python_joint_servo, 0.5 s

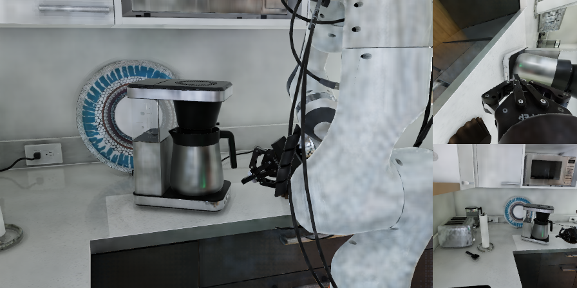R joints -32 2 -17 -143 85 129 -49, 444 -278 92, 77 29 -57, 53 22 82, 0. Camera -197 557 464, 65 -72 -25, -74 -67 0
arm.servo_j([-0.560, 0.034, -0.293, -2.502, 1.479, 2.247, -0.852])
arm.gripper.move(0.000)

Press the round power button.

arm.servo_j([-0.576, 0.226, -0.290, -2.411, 1.520, 2.172, -0.962])
